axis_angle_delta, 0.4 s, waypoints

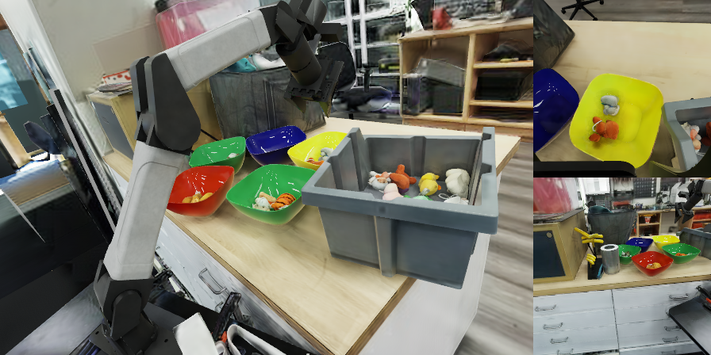R 528 -142 224, 70 3 -72, -13 -98 -17, 62. Camera -103 -418 437, 71 52 -46, 48 -85 -22

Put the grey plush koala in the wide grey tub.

position: 10.5 3.4 -13.2; rotation: 0.24 -0.49 0.84 10.2; gripper: 6.2
